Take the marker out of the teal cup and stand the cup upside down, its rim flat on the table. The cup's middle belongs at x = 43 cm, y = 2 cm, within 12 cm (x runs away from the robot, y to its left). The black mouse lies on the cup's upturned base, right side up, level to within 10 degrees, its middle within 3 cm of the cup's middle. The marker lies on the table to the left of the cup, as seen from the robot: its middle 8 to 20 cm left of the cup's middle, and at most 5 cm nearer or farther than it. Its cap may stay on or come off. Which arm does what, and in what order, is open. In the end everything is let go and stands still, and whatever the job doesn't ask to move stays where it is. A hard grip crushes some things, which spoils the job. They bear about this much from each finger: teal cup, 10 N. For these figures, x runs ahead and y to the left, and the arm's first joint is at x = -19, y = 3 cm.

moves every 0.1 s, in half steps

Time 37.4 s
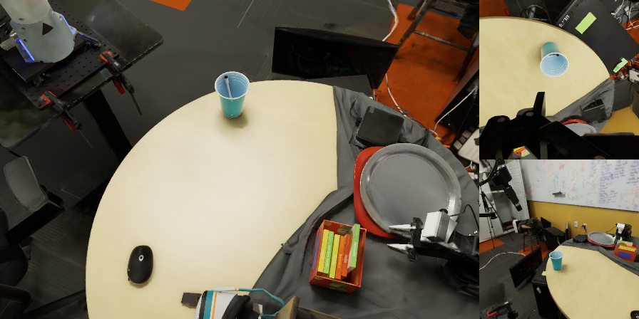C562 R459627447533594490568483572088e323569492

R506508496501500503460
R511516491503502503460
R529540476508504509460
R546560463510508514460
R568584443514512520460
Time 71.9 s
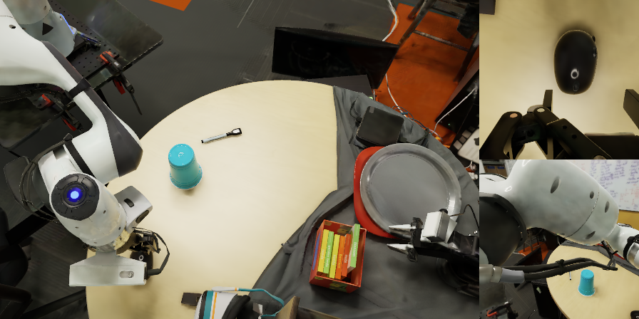C562 R437719305500600501400500499074e378611400

hold
hold
hold
hold
hold
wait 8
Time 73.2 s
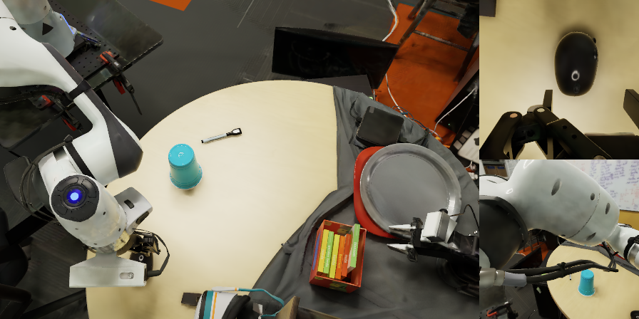C562 R437719304500600501400500499074e379612399

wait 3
R502514494
R503528486499502502500
R505542480
R506552475
R505560479
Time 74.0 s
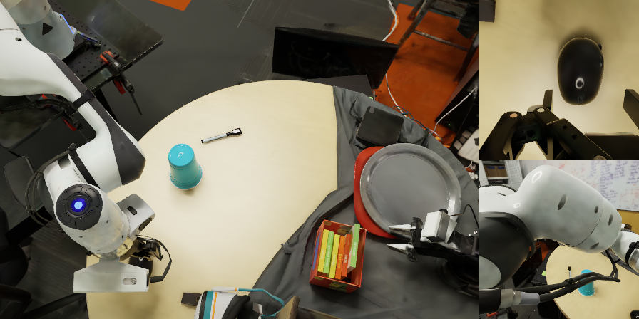C562 R439725303501600501400501500074e379616398

R501560484
R498556487
R498538489
R498528487
R496522486
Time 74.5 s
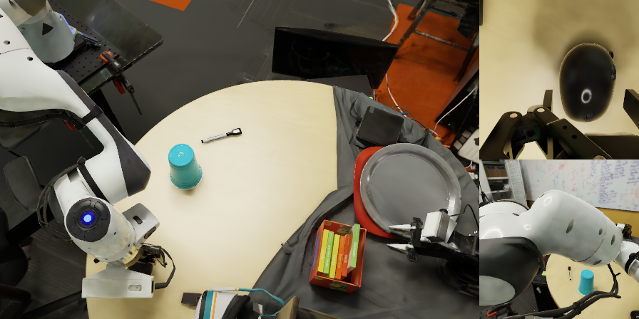C562 R439734302501600503400501500074e381624396

R496520488495500503500e497518495
R496522488495500503500e496518494
R495522490
R497522490
R495522490
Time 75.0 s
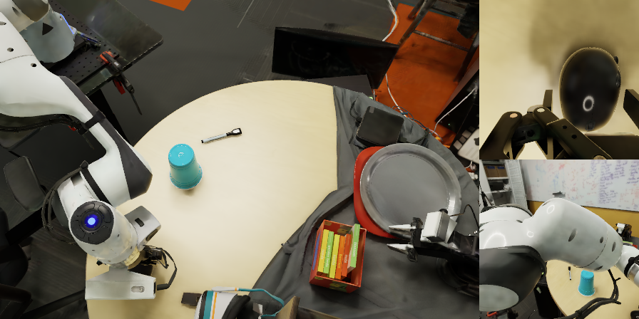C562 R439737302501600502400501499074e381626395

R497516490
R497510490
R497506490
R497502490
R496500492
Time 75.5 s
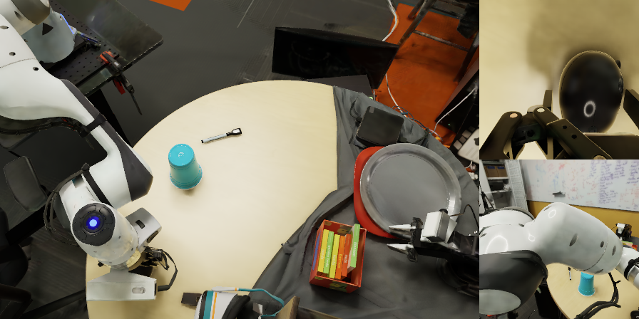C562 R439739301500600501400500499074e381628395

R496500494
R497502497
hold
hold
hold
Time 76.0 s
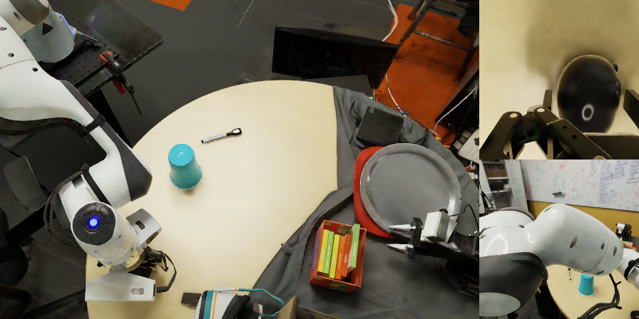C562 R438739300500600500400500500074e380628395

hold
hold
hold
R499498502500500500460
R499498502500500500460
R499498502500500500460
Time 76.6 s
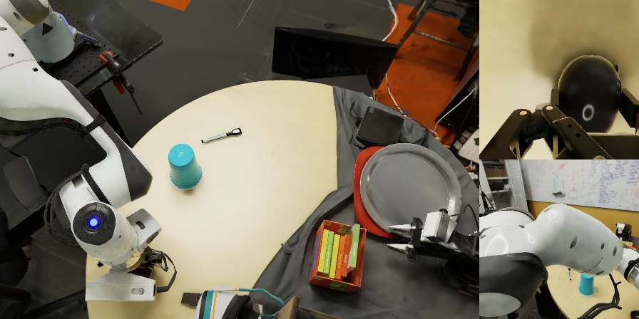C562 R439739300500600500400500501062e380628395

R499498502500500500460
R499498502500500500460
R499498502500500500460
hold
hold
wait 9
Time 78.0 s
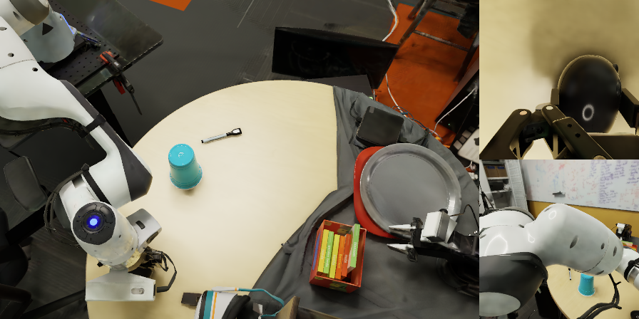C562 R439739300500600500400500500062e380628395

R498486506
R496474505
R495448509
R494424511
R499406523
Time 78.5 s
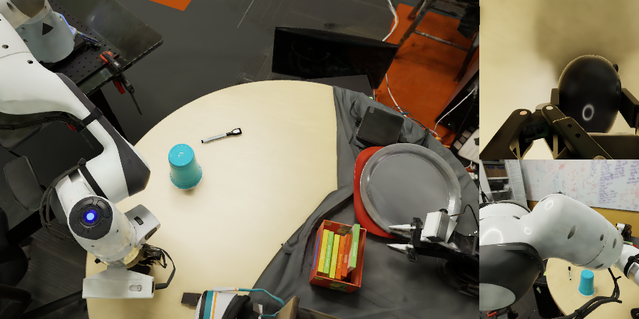C562 R439734301500600499400500500062e380622396

R500400536
R511392567
R521386594
R531382620
R537380635
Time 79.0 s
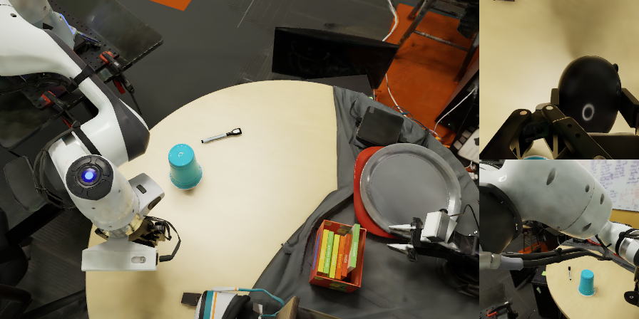C562 R444715312501600499400501500062e378605403

R539386646
R540394651
R544414658
R545430661
R545456659
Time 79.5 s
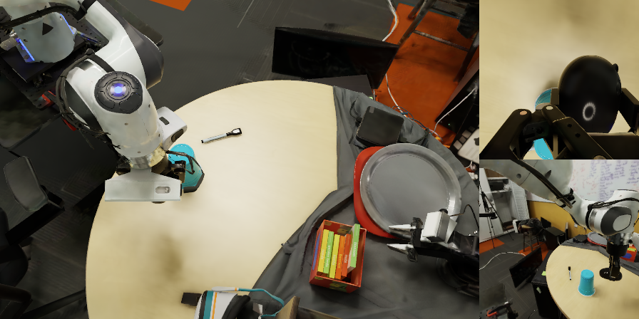C562 R455699340499600500400499499062e377586417

R546476653
R537500622
R527514594
R518520553
R515520524
